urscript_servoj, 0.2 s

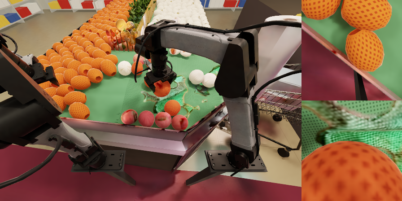R joints 47 122 117 -86 6 19, 286 8 107, 6 -8 -100, 45 -89 10, 80. L joints 45 81 86 -78 5 15, 211 470 193, 25 14 -96, 50 -87 1, 94. Camera -121 36 511, 63 4 -78, 1 -100 -4
servoj([0.8139, 2.1244, 2.0374, -1.5024, 0.1026, 0.3375]) # right
rq_move(38) # right
servoj([0.7930, 1.4207, 1.5038, -1.3692, 0.0933, 0.2555]) # left
rq_move(0) # left

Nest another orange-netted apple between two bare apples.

servoj([0.8527, 2.1376, 1.9861, -1.4408, 0.0062, 0.3741]) # right
rq_move(51) # right
